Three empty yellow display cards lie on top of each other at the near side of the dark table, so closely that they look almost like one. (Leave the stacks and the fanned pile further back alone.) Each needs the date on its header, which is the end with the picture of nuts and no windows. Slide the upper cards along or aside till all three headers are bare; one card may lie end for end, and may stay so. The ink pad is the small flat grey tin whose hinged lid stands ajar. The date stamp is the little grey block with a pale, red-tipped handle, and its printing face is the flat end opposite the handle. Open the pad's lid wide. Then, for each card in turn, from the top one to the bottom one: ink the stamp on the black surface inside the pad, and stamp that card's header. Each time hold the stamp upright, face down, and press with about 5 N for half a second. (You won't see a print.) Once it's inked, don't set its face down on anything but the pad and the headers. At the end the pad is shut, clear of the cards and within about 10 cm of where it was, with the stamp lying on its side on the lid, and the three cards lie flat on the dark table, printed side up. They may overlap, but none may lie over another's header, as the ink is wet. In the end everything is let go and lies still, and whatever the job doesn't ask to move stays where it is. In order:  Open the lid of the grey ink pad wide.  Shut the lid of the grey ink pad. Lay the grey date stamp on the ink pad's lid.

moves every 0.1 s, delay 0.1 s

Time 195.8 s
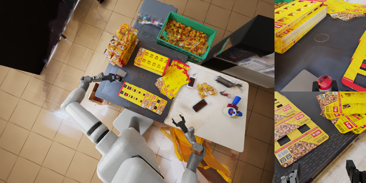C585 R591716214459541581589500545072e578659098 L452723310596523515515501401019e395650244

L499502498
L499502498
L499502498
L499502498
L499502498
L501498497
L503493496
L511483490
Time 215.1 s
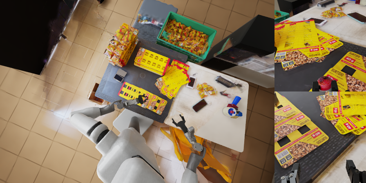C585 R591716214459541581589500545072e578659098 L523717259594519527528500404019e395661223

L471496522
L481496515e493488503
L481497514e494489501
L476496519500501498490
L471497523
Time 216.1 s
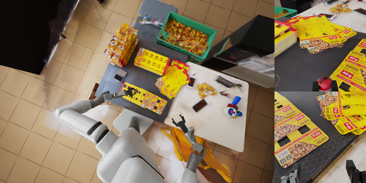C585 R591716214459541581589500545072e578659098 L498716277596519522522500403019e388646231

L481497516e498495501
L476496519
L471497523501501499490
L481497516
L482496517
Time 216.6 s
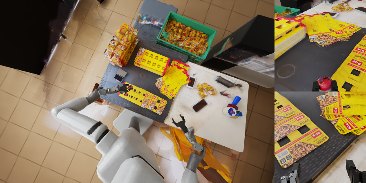C585 R591716214459541581589500545072e578659098 L486717285596519521521500402019e387642234

L477495518500501499490
L471497523501502500490
L482497516e501501501
L482496517e501504499
L477494520501500498490
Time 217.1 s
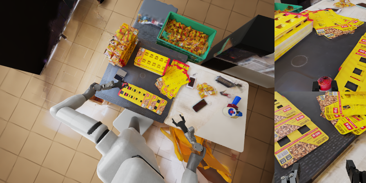C585 R591716214459541581589500545072e578659098 L475717292596520517518499402019e387641236

L472496525501500498490
L483496518
L483497518502501499490
L478498519
L473499525
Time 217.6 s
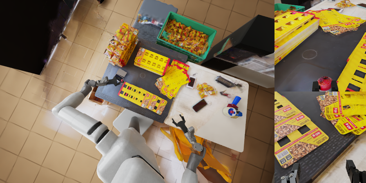C585 R591716214459541581589500545072e578659098 L463716300597519516516499401019e389644237

L475505523
L476511522501500499490
L485512517
L494510513
L500508505
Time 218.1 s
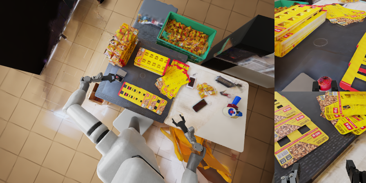C585 R591716214459541581589500545072e578659098 L451721309597519515515499401019e395653241

L501507500
L501504498
L500504497
L500504497
L500504497
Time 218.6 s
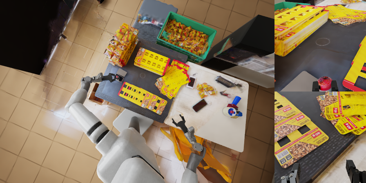C585 R591716214459541581589500545072e578659098 L451723310597518516516500401019e397655243

L500504497
L499504497
L499504497
L499504497
L500502498
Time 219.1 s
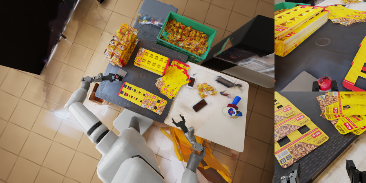C585 R591716214459541581589500545072e578659098 L451723310597517516516500401019e397653244

L500500499
L506492497
L511484495
L522481487
L529484482
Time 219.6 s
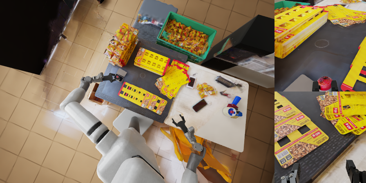C585 R591716214459541581589500545072e578659098 L454720309597519517517500401019e394647245

L530487477
L530492477500500499490e493482499
L532496477e494490495
L533495478
L523495485
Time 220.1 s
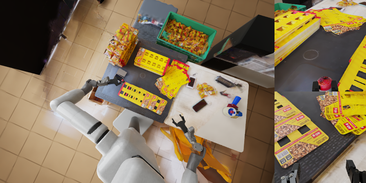C585 R591716214459541581589500545072e578659098 L470717298596520517518500402019e390637245

L524495485500500498490
L529497483501499499490e496502492
L534496477e496506488
L524494487500498497490
L524494487500498497490
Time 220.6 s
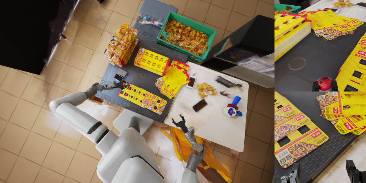C585 R591716214459541581589500545072e578659098 L482717290596520518518500402019e389638243

L529496483
L534494478
L525494485
L525494485500499498490
L530496483500498498490
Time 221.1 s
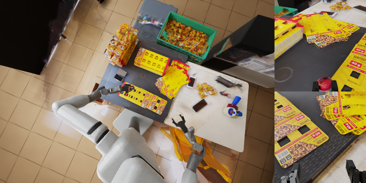C585 R591716214459541581589500545072e578659098 L494718282596521520520501402019e389641240

L535494479499498497490
L525493486499499497490
L525492485
L530495483500499498490e504520485
L535494478500498497490e506525482
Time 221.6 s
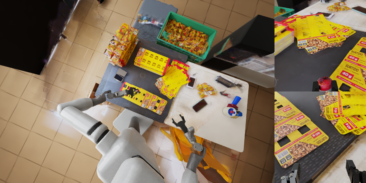C585 R591716214459541581589500545072e578659098 L505718274596521521521501402019e390647236

L525492486500498497490
L525493485
L530494483
L535493479499499497490
L526492486500499497490
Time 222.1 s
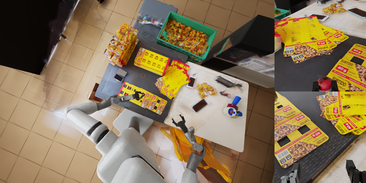C585 R591716214459541581589500545072e578659098 L519719265595521523523501403019e393657230

L525493485500499497490
L530494483
L535493478499499497490
L525492485499499497490e513518486
L525492485e514517485
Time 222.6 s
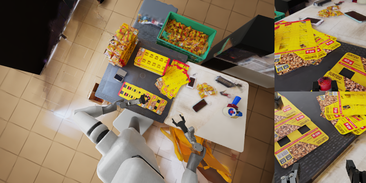C585 R591716214459541581589500545072e578659098 L532719256595520525525501403019e400668223

L529493483500498498490
L534492480500498497490
L526493484499499497490
L525494486
L529495482
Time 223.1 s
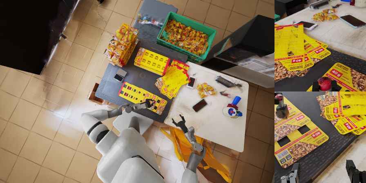C585 R591716214459541581589500545072e578659098 L545719249594520527527501404019e409676217

L534493478500499498490
L525494485
L525496485499499497490
L528500484
L530499481
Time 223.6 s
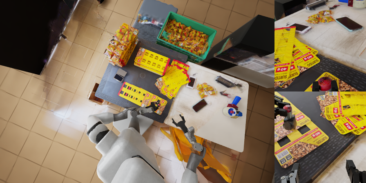C585 R591716214459541581589500545072e578659098 L558720240594520529529501404019e418682212

L520497488
L515500492
L513504493
L513504492
L511503494
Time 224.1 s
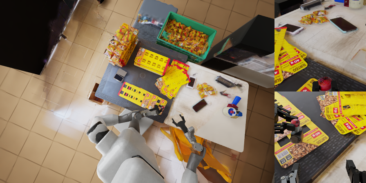C585 R591716214459541581589500545072e578659098 L565724235594520529529501404019e426686209

L508500496
L505499498
L504499498
L503501498
L503502498
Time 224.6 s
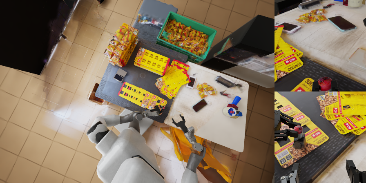C585 R591716214459541581589500545072e578659098 L567726234594519529529501404019e428687208

L502502498
L501504498
L500505497
L499505498
L499505498
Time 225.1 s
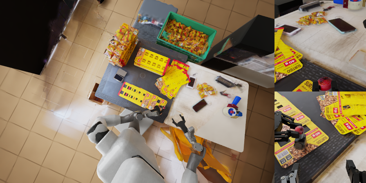C585 R591716214459541581589500545072e578659098 L567726234594517529529500404019e429687208

L499505498
L499504498
L499504498
L499505498
L499505498
L499504498
L499504498
L499505498
L499505498
L499504498
L499504498
L499500499
L499495501
L495482508
L493469515500500500490
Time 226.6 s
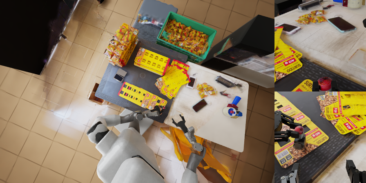C585 R591716214459541581589500545072e578659098 L567726234594519528529501404019e428687209

L489464525501501503490
L485467529501503506490
L483476533502505509490
L483484532503506511490
L489487525503504507490
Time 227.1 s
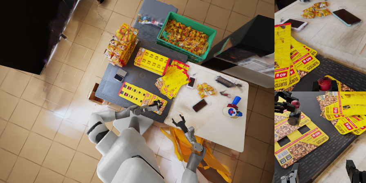C585 R591716214459541581589500545072e578659098 L559716246591534523523505403019e420683218

L490487524502504507490
L486490527502506512490
L489487526503504508490
L490486524503505507490
L486491525502507511490
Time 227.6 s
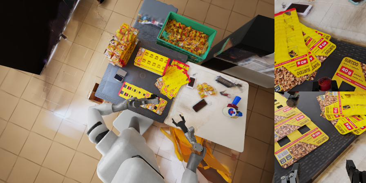C585 R591716214459541581589500545072e578659098 L551715258585550517513511401019e417679231

L491488526503504508490
L491488525503504508490
L487491525502507512490
L491490524503505508490
L491493524504505509490
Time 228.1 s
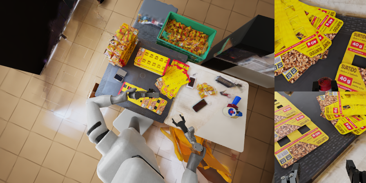C585 R591716214459541581589500545072e578659098 L543713272573568511500516401019e418671248

L485500523502507514490
L484501528504508516490
L485504526504509516490
L485506523503509516490
L484506524503508516490
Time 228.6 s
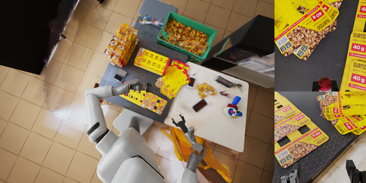C585 R591716214459541581589500545072e578659098 L533717283550586505481516403019e423660263

L484506524504508516490
L484507524504508516490
L484508523503508516490
L484508523503509516490
L485507522502509516490
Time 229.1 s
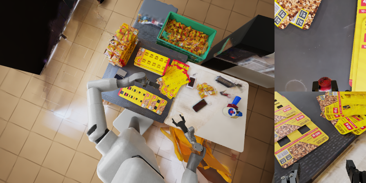C585 R591716214459541581589500545072e578659098 L524722294524597504465513407019e431650273

L485507522502509516490
L485508523503509516490
L484509522503509517490
L486513520502507514490e526483510
L488517519501506511490e524485507
